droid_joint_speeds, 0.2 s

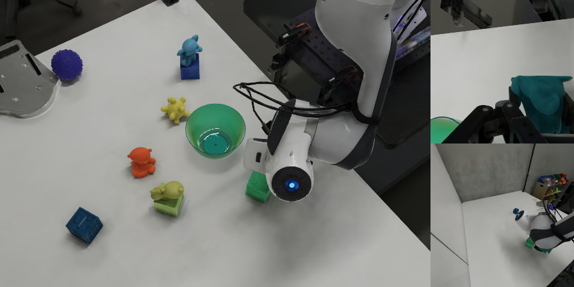R joints 24 46 0 -111 -17 112 39, 390 110 87, -49 -52 -70, -14 84 -52, 43. Camera 858 491 1042, -29 -42 -86, -82 58 0

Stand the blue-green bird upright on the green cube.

[0.31, -0.02, -0.18, -0.01, -0.14, 0.06, 0.76, 0.96]
